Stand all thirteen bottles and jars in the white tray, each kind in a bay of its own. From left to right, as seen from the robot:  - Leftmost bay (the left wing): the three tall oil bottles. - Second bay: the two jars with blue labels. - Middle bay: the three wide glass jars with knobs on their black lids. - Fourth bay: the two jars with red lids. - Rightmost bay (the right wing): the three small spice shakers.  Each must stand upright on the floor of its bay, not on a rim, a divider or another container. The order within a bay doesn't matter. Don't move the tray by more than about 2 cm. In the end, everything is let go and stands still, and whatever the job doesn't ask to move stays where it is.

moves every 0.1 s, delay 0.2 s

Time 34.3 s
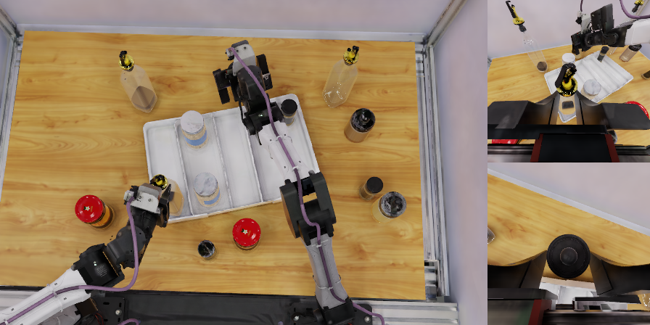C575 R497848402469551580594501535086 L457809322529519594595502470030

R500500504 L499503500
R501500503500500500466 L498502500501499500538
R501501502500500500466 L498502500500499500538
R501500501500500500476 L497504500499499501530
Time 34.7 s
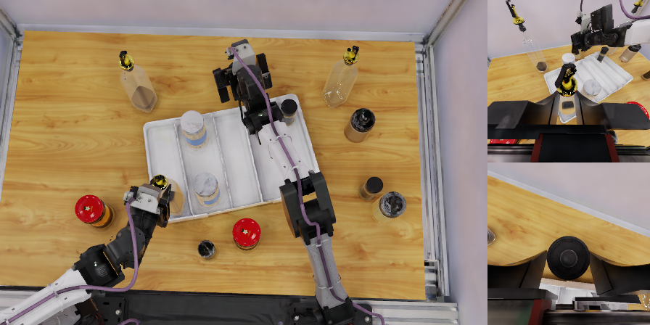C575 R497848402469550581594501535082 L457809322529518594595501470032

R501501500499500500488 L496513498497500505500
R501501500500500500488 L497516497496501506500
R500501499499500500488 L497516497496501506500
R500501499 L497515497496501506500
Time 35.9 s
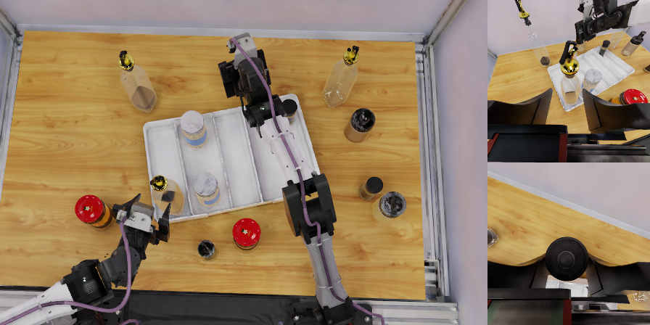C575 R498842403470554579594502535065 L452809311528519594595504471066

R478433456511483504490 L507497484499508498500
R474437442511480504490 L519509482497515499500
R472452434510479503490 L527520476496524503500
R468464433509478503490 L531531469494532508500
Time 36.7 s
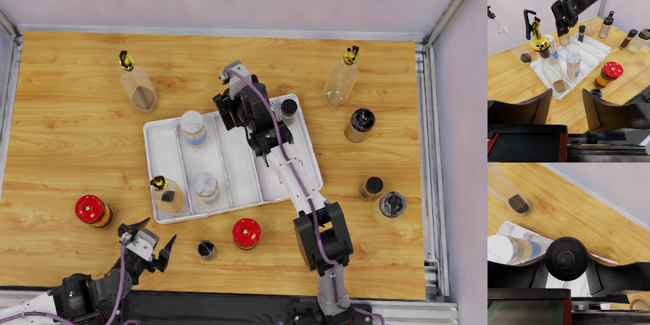C575 R494834376454557568584503554065 L458815296554526580582505443066

R489465491511495505490 L536512474499542500500
R488462496512495505490 L536508476500542498500
R489461498511496505490 L534506480502538497500
R490463498511496505490 L533503484503535495500
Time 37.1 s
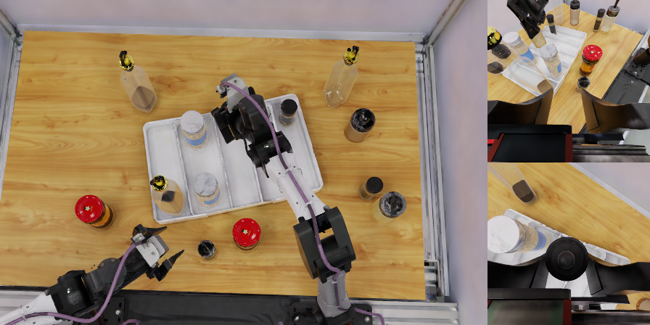C575 R493837371452559565582504557065 L464822291576532556558504419062

R490464497510496505490 L529509486501528496500
R490464497510496505490 L524515488499521498500
R490466497509496504490 L519512490499515498500
R491473498507497504490 L515507491500511497500
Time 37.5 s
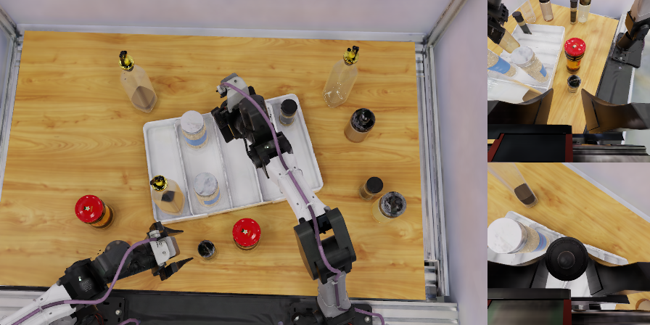C575 R493835371451557566582503557065 L471829288587536534535501407062

R495485499504498502490 L512496495502508495500
L510493497503506495500
R502509500 L508492498503505496500
R503511499 L507494497502505497500
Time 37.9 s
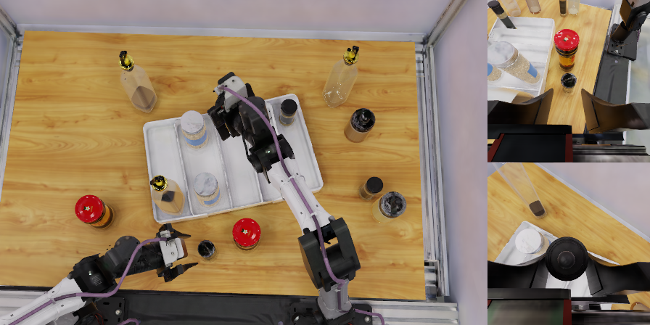C575 R490825371447548570580502560065 L473834286589538526528499404062

R502510500 L506495497502504497500
R502509500 L506495497501504498500
R501508500 L505495498501503498500
R501508500 L503497499
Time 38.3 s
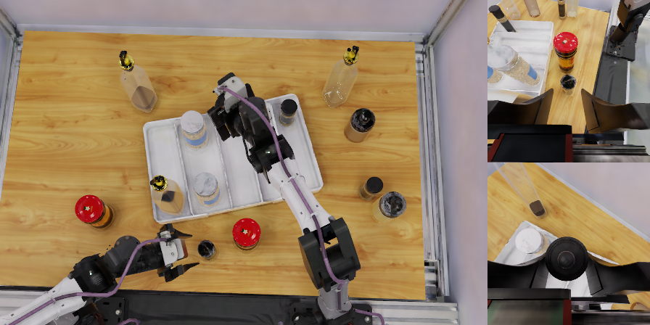C575 R490825371447548569580501560065 L474833286590536525527500404062

R501508499 L502496500
R501507500 L501497500
R501507500 L501498501
R501506500 L500498501
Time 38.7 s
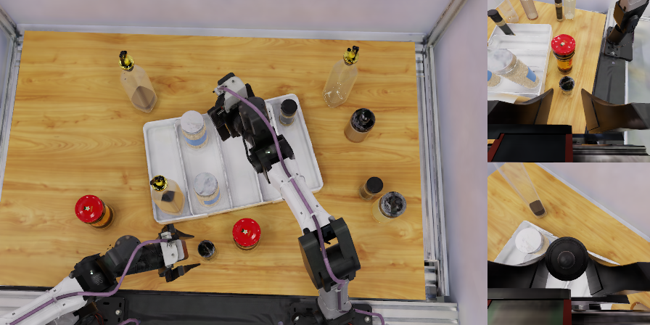C575 R490825370447549569580502560065 L475833285591535523525500403062

R500505500
hold
hold
R501499501
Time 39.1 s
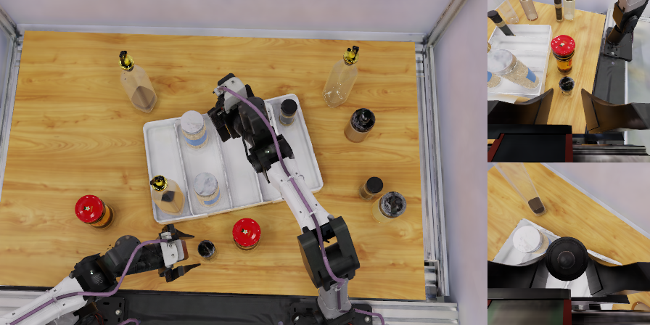C575 R490827370447550568580502560065 L475832285591535523524500403062

R501499501
hold
R499504502 L503499502501500498500
R498508503501500501490 L506499504502499497500
R499518503 L511505507503499497500
R499525503503500501490 L513512510503498497500
R499530503 L513522510502497498500
R498529503503500501490 L511527508502496498500
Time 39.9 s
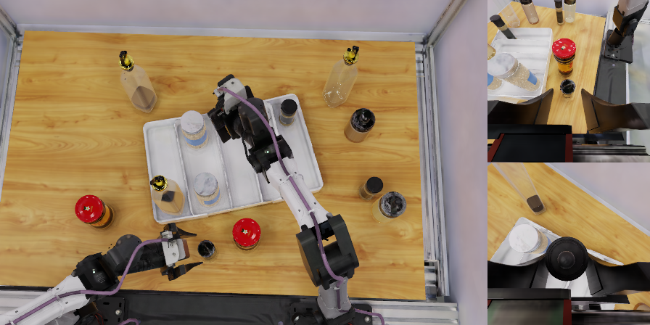C575 R490831370447551568580502560065 L477832287592533523524501403062

R498523505504500502490 L509527505501497499500
R498518506504500502490 L508524504501497499500
R498512505504500502490 L507520502500498499500
R497509505504500502490 L505520498500500499500
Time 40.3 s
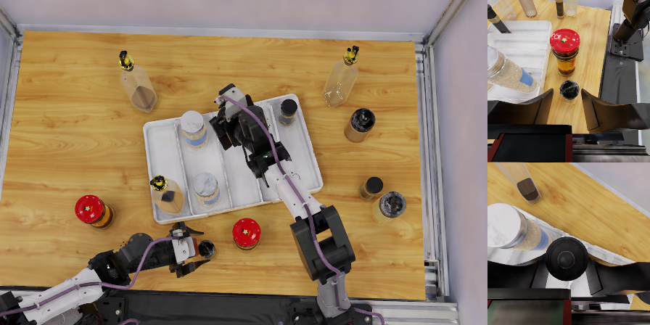C575 R491843369448553567580503560065 L480841288591534524525501403062

R497506504504500502490 L503517497
R498505504504500502490 L502515497499500499500
R499504503503500502490 L502510497
R499505502 L501507497
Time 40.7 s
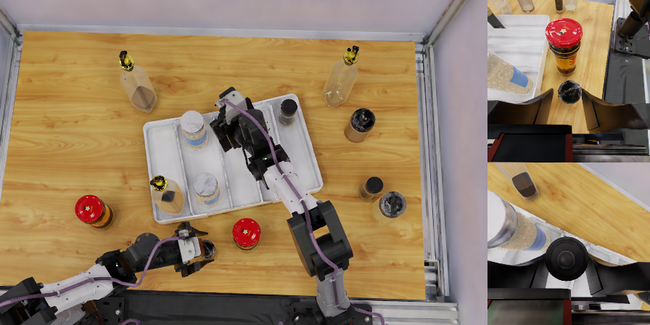C575 R490847369447552567580502560065 L482847289591535523524501403062

R499505501 L499506496
R499505500 L498505496
R500505500 L497507495
R500505499 L496508495
